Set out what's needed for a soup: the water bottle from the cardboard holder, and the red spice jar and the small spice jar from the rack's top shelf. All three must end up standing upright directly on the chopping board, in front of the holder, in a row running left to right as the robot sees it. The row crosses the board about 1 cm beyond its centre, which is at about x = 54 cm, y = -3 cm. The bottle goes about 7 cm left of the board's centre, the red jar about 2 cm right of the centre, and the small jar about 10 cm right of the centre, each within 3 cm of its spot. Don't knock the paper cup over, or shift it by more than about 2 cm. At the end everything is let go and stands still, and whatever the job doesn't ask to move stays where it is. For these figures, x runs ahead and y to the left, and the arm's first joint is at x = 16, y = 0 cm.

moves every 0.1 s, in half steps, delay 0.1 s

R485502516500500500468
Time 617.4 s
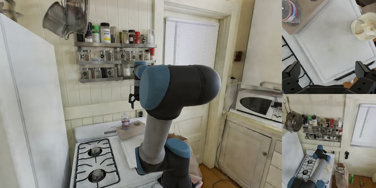C513 R500577465499600502599501487085

R470504531498500499468
R447508556498500499471
R437510569498500499486
R421512585
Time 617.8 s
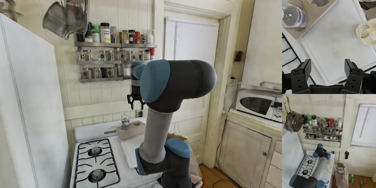C513 R492578473499600501599501487053

R414514592
R417514587497500498500
R427512579
R447510556
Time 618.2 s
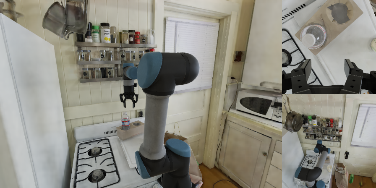C513 R477580489500600500599500487052

R459508545
R480506520
R492504509
hold
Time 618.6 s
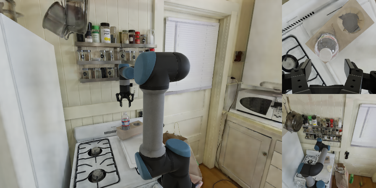C513 R472580495500600500599500487052

hold
R497524501
R493546503
R493560503
R494560501
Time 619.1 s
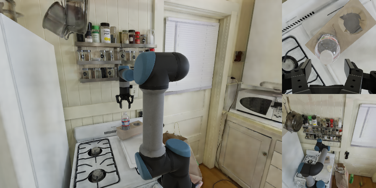C513 R471586495500600500599500487052

R498550499
R498544499
R501524498
R501514498
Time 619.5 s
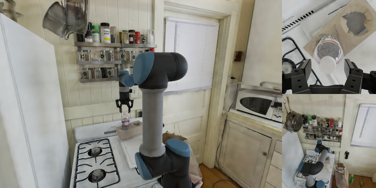C513 R471594496500600500599500487052

R501504498498500499460
R501502498498500499460
R501502498500500500460
R501502498500500500466
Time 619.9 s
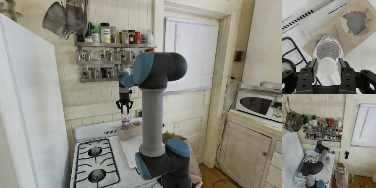C513 R471594495500600500599500487026

R500502500500500500475
R500500500498500499475
R500500500500500500475
hold
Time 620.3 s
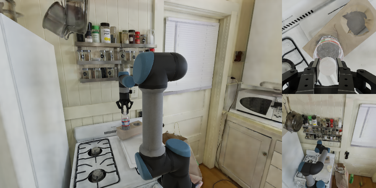C513 R471594495500600500599500487026

hold
hold
R500482500
R500460500
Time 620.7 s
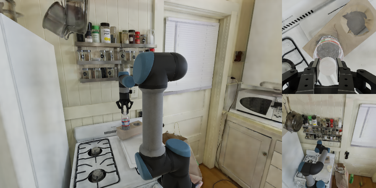C513 R471594495500600500599500487026

R500424500
R500402500
R500400500
R500412500
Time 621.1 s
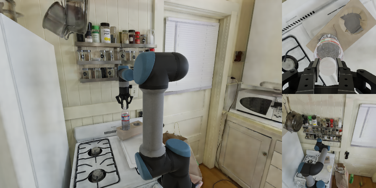C513 R471581495500600499599500487026

R500448500
R499474502
R500494500
R500494500
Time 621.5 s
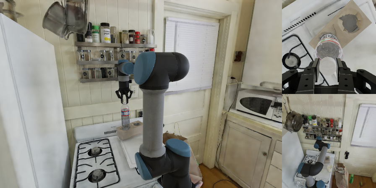C513 R471573495500600500599500487026

R500494500
R499494502
R499496502
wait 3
R511498479500496500490
R524498456500490500490
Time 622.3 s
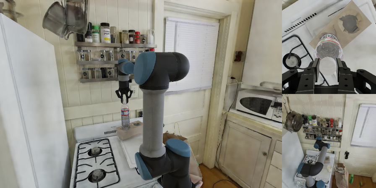C513 R471573495500600500599500487026

R543498423500484500490
R552500405500480500490
R555520400498478499490
R550540408498476499490
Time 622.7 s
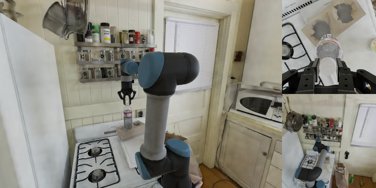C513 R478572482500600500600500497026

R531574444497480501490
R515592474500484500490
R504588498500490500490
R503570499500494500490
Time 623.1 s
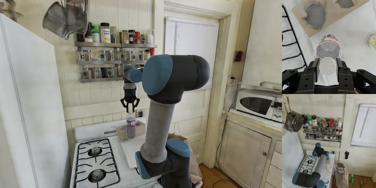C513 R483585472500600500600500509026

R502548501
R500540500
R500522500
R501512498
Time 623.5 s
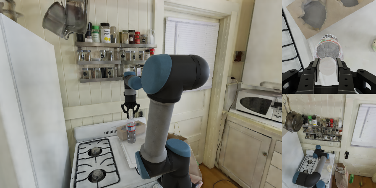C513 R484593472500600500599500511026

R501506498
R500506500
R500504500
hold
hold
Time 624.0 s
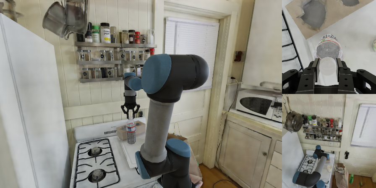C513 R484594472500600500599500511026

hold
R500500500500500500527
R500500500500500500527
R500484500500500500527
R500466500500500500517
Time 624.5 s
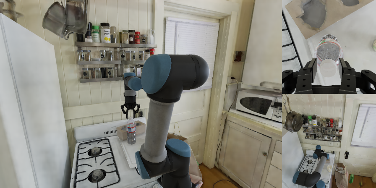C513 R484594472500600500599500511048

R505432503503498499500
R507410507504496500500
R521382523518492502500
R532370535528488504500
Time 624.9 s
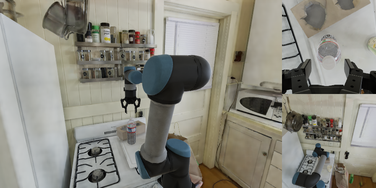C513 R484582473500600502599500513052

R543358544539484506500
R543356547538482508500
R545354548538482508500
R543356547537484510500
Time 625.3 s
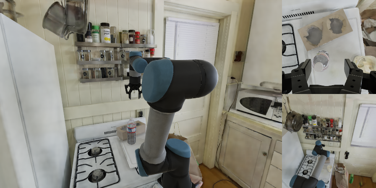C513 R491557481494597523597500522052

R543356547538484511500
R542356546537484512500
R543354547536482511500
R542354546535484513500
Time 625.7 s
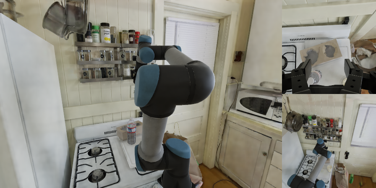C513 R500528490483587546594501534052

R543354544536484514500
R543354544535484516500
R543354544535482516500
R542354546535482516500
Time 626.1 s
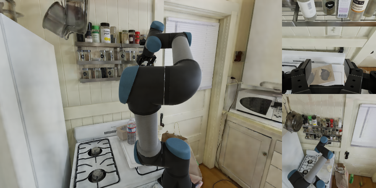C513 R507505498471575559590501543052

R539358549532484516500
R539358554530484517500
R534362562527486517500
R530362567525486516500
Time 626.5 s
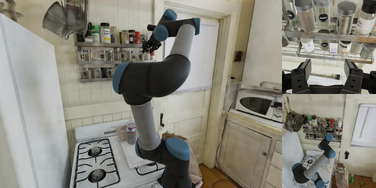C513 R514476509456556570585500553052

R523368575523486515500
R523370579522486514500
R517384577518488512500
R514396574513490509500
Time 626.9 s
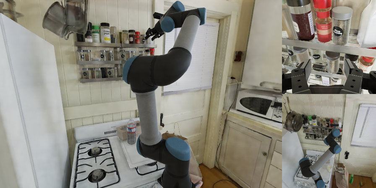C513 R518455521446543572580500560052

R507424559507492507500
R506442547506494506500
R501472524
R501488510
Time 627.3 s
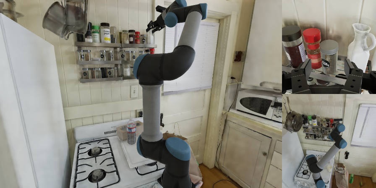C513 R520441531441537572577500563052

hold
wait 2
R489512514500496500500
R477526528500492500500
R465538544500488500500
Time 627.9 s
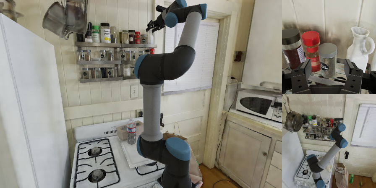C513 R518442534439536571576500565052

R464538548500490500500
R465530546500494500500
R468522539
R472516532
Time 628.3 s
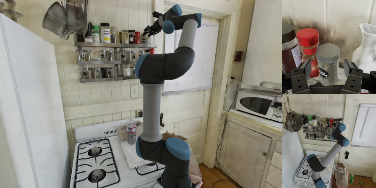C513 R512447541436536568573500568052

R475514527
R486510517
R495506508
R502504504500500500460
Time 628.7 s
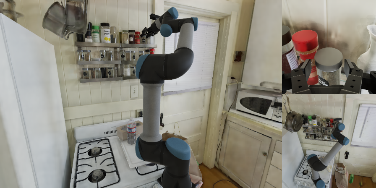C513 R508449544436536568573500568052

R501502503500500500460
R501502503500500500460
R501502503498500499460
R501502503498500499460
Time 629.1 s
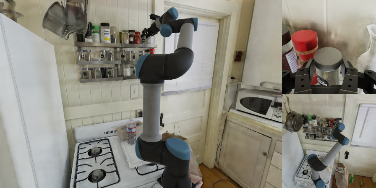C513 R508449545436536568573500569041

R501502503500500500460
hold
hold
hold
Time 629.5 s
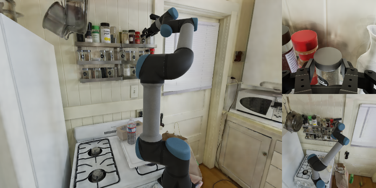C513 R508449545436536568573500569041

hold
R503488499
R503476499
R505462496
R506458494
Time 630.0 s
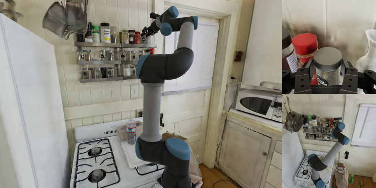C513 R508446545436536568573500569041

R519468481
R527482472
R543494456
R546494447
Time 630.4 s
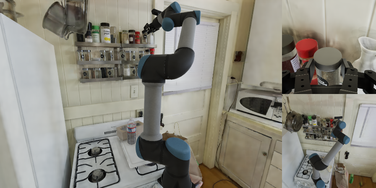C513 R513442541436536568573500569041

R546496447
R539496454
R523496472
R510496485
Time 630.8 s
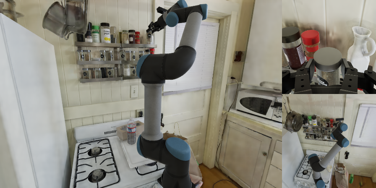C513 R521442533436536568573500569041

R498496496
R498496496
R498496496
R498498496
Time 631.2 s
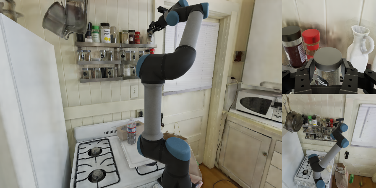C513 R521442532436536568573500569041

hold
hold
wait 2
R500522493500494500490
R500546488500486500490
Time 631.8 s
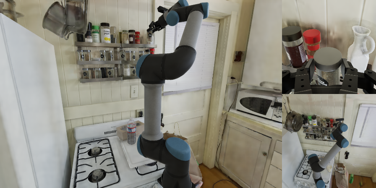C513 R520442532436536568573500569041

R501586477500476500490
R501606469500472500490
R501630462500466500490
R501638462500464500490
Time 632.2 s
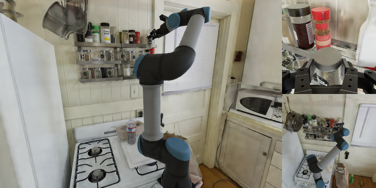C513 R520458528427536558562500579041

R501646462500462500490
R501646465500462500490
R500648467500460500490
R500650467500460500490
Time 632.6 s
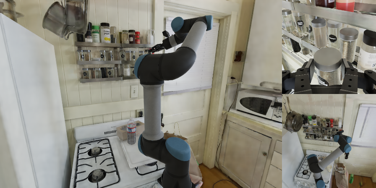C513 R520483521415536538541500591041

R499652468500460500490
R499652468500462500490
R498652470500460500490
R498652470498460499490
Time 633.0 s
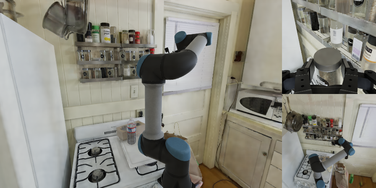C513 R520511515408536517518500598041

R498650470498460499490
R498650470499460502490
R498650470499460502490
R498652470499460502490
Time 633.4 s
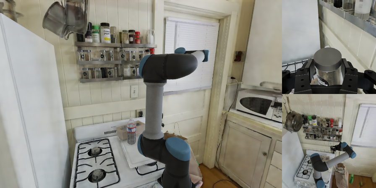C513 R519541508407536490489500599041

R498652470498460499490
R496652469500460500490
R496652469500460500490
R497652467499460502490
